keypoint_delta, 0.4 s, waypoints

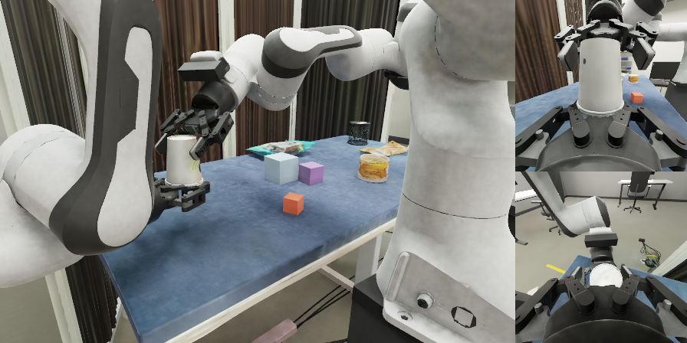R -144 136 521, -42 57 -70, -85 2 53, 79. L -132 214 554, 48 8 87, 87 0 -49, 61. Camera 302, 0 32 95, 100 0 0

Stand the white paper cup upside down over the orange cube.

R495497499502505501494502507 L501501500503500499495499502
